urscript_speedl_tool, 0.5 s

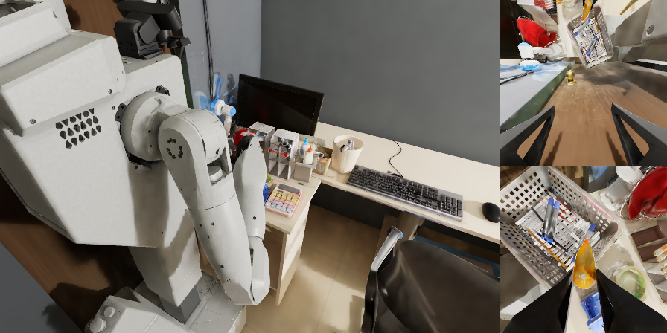R -70 715 885, -33 83 44, 79 -1 61, 36. L -305 343 1051, 2 100 -2, -49 -1 -87, 89. Camera 832, 0 62 78, 100 0 0

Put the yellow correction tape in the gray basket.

speedl(in_tool([0.089, -0.056, 0.066, 0.05, 0.02, -0.04]), a=5) # right
rq_move(255) # right
speedl(in_tool([0.000, 0.000, 0.000, 0.00, 0.00, 0.00]), a=5) # left
rq_move(2) # left
